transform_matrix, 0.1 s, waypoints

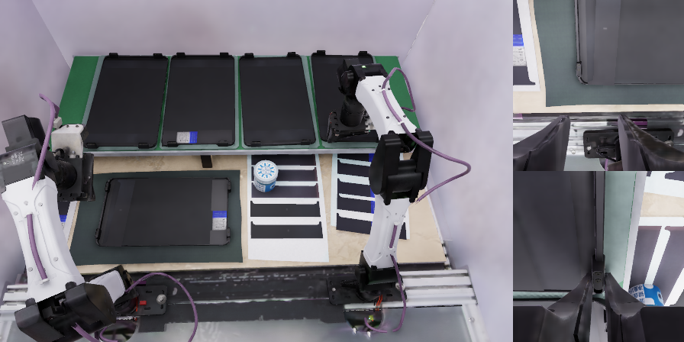R 401 -261 119, 1 -9 -100, -100 4 -2, 10. L 196 368 224, 42 0 -91, -3 -100 -1, 41. Camera -180 19 963, 49 -6 -87, -6 -100 3
right matrix: -0.044 -0.999 0.014 0.401 -0.995 0.043 -0.092 -0.261 0.091 -0.018 -0.996 0.119; gripper: 0.010
left matrix: 0.905 -0.032 0.424 0.196 -0.033 -0.999 -0.005 0.368 0.424 -0.010 -0.906 0.224; gripper: 0.041

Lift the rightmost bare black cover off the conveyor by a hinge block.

right matrix: -0.044 -0.999 0.005 0.398 -0.994 0.043 -0.099 -0.262 0.099 -0.010 -0.995 0.121; gripper: 0.000
left matrix: 0.905 -0.036 0.423 0.197 -0.036 -0.999 -0.008 0.368 0.423 -0.008 -0.906 0.224; gripper: 0.040
